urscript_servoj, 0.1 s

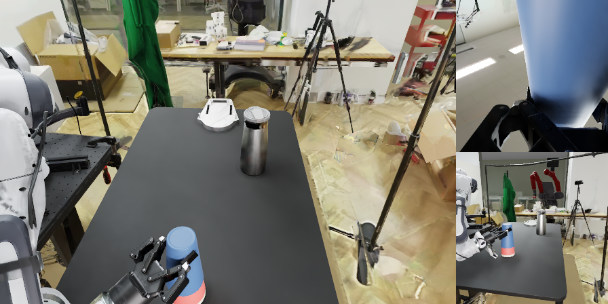R joints -37 68 -13 -86 104 61 -149, 597 -242 182, 61 72 33, -77 64 2, 63. Camera 744 -618 717, -12 79 -60, 99 15 1
servoj([-0.6492, 1.1800, -0.2323, -1.5057, 1.8109, 1.0702, -2.5979])
rq_move(72)

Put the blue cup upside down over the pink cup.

servoj([-0.6675, 1.2470, -0.2182, -1.4271, 1.8271, 1.0628, -2.5907])
rq_move(189)
